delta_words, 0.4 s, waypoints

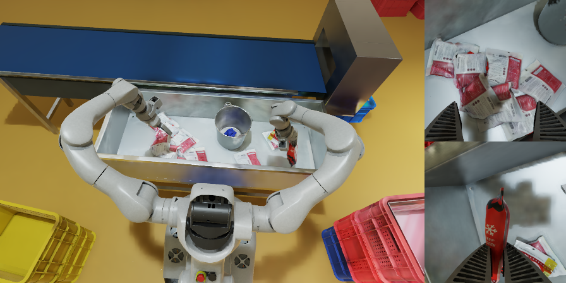R 444 1058 635, 46 89 9, -86 42 28, 18. L -267 1034 721, 19 96 19, 85 -6 -53, 118. Camera 1285, 1 85 53, 100 -1 0

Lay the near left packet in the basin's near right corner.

R right 69 down 135 near 19 tipnear 11 cw 5 tipright 16 close 18 L left 22 down 65 away 20 tipnear 3 ccw 8 tipright 2 open 2
